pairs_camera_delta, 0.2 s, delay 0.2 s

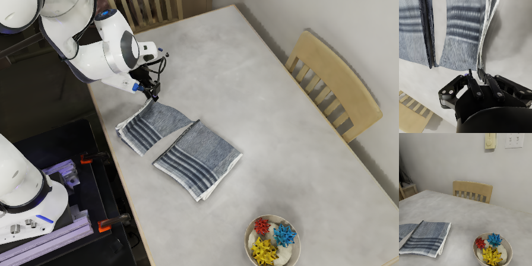R -172 -132 1112, 25 56 79, -82 -32 48, 29. Camera 931, 0 -52 -85

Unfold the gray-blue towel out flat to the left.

position x=-36 y=+6 z=+28 rotation rx=+2.2 ry=-5.7 rz=+3.9 grip=+1
